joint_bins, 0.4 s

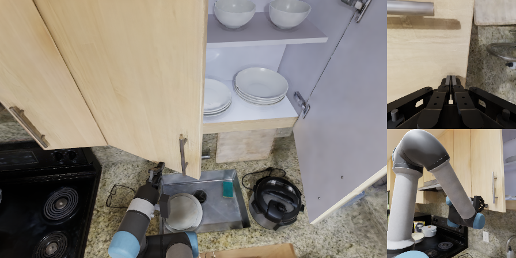R joints -175 -84 132 -218 -109 93, 549 105 773, 96 -23 -17, -17 4 -98, 1. Camera 153 -6 1432, 66 -1 -75, -2 -100 0

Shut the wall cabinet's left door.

116 132 123 128 148 125 0
